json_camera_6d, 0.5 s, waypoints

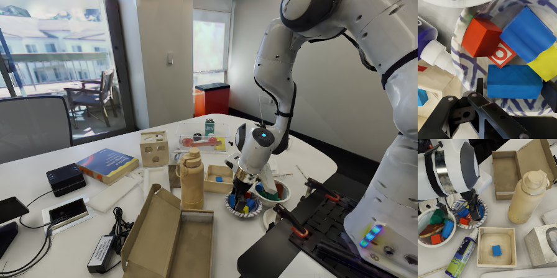R 104 251 818, -16 76 63, -1 63 -77, 70. Camera 631, 2 -89 -46
{"arm": {"position": [0.104, 0.251, 0.818], "rotation": [0.986, 0.136, 0.093, -0.014, 0.633, -0.774], "gripper": 0.070}}

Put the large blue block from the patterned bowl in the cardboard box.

{"arm": {"position": [0.104, 0.254, 0.820], "rotation": [0.987, 0.134, 0.091, -0.014, 0.630, -0.776], "gripper": 0.021}}
